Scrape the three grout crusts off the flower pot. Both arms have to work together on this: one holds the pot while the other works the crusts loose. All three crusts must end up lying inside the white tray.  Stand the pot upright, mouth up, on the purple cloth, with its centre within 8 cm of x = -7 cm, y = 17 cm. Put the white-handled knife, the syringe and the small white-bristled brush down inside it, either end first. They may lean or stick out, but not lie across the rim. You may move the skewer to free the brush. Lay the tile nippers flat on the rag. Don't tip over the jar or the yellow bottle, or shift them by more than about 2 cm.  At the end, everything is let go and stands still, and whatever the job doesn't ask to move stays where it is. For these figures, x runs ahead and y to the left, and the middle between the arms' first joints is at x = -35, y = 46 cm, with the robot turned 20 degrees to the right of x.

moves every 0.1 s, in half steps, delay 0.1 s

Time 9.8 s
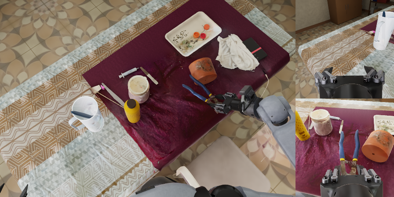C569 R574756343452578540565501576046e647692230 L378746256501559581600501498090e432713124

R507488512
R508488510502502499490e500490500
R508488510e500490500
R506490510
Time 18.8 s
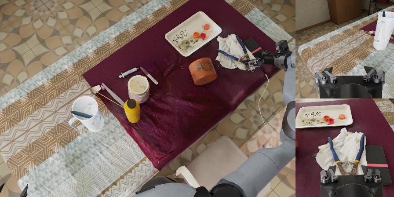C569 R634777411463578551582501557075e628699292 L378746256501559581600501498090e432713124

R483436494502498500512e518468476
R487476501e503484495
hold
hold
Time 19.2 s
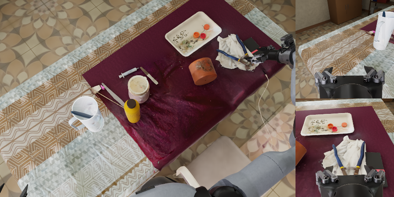C569 R632767410463577551582501558089e632693287 L378746256501559581600501498090e432713124

hold
R494494507500502500500e500494500
R474482520502508500500e501482496
R451470529502516500500e504468491
R438474517496520499500e508460484
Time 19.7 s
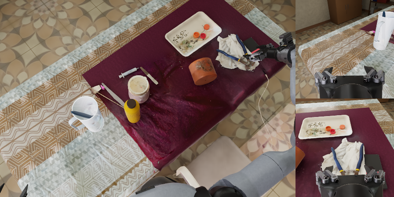C569 R630764413466577554585500553089e632691287 L378746256501559581600501498090e432713124

R439488495492518498500e509462480
R448500477491514496500e510468478
R470508474491510496500e509480482
R483504485e504492493
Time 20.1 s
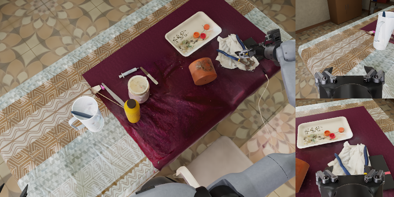C569 R620762413475580554591501541089e634684283 L378746256501559581600501498090e432713124

R495502495
hold
hold
hold
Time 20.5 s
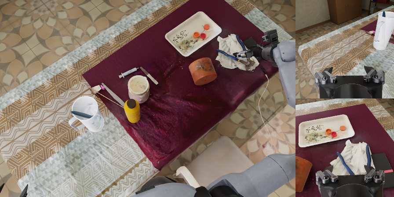C569 R618762411475581553591501541089e634683283 L378746256501559581600501498090e432713124

R489496503501500502500e500498502
R454488509503496503500e497488503
R408476512508494502500e493474504
R368466508510492502500e491460504
R350466489508492502500e488450499
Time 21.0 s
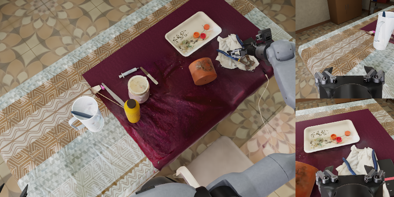C569 R607759414473578556591501542089e633680283 L378746256501559581600501498090e432713124

R356472468506496501500e489442493
R373484441501502502500e490436483
R401500417494508500500e492434475
R432512400490512498500e493438469
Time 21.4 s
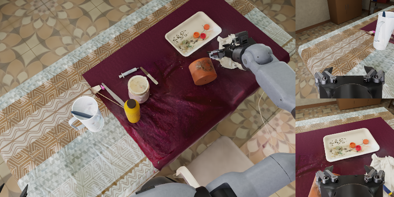C569 R581754407473576559592501540089e631669281 L378746256501559581600501498090e432713124

R460520395489516495500e495444464
R483526397487516495500e497454464
R495522414489512495500e497466470
R499514446493508496500e499480481
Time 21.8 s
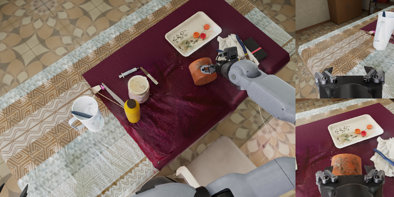C569 R575758387482581556596502529089e630659275 L378746256501559581600501498090e432713124

R500506477e500492494
R497500495
hold
hold
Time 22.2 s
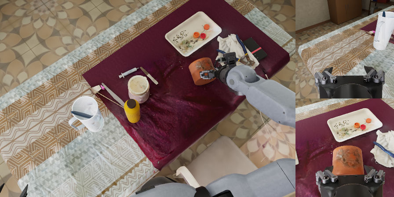C569 R575759382485583554596501526089e630656273 L378746256501559581600501498090e432713124

hold
R500502502
R500506502
R500510502e483480510
R499510504e478476513
R502512500
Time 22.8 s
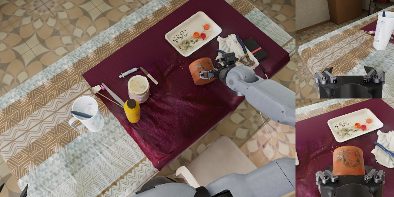C569 R574760383484582554596501526089e629655274 L378746256501559581600501498090e432713124

R502512500
R500510502
R499510504e487488511
R500508502e485486511
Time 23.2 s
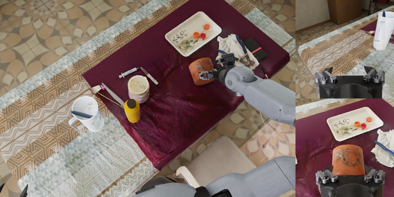C569 R574762383484583554596501526089e627653275 L378746256501559581600501498090e432713124

R502510500
R502512500
R500510500
R500508502
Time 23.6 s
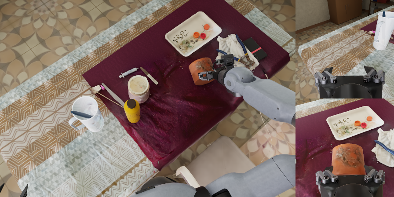C569 R575764383485583554597501526089e625652277 L378746256501559581600501498090e432713124

R498510501
R500510502
R500510502
R500510502
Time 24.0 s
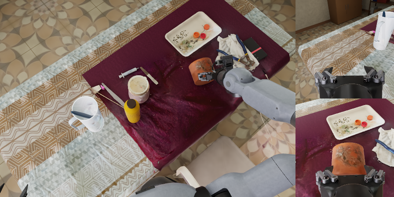C569 R574766383485583554596501526089e625653278 L378746256501559581600501498090e432713124

R500508500
R502506500
R501506502e495496505
R500508500e494496507
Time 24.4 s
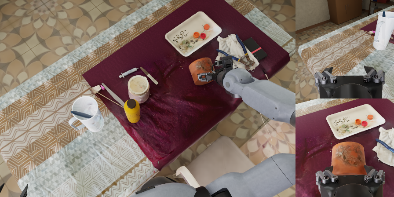C569 R574767383484583554596501526089e625653278 L378746256501559581600501498090e432713124

R500508500
R500508498
R500508500
R500508500
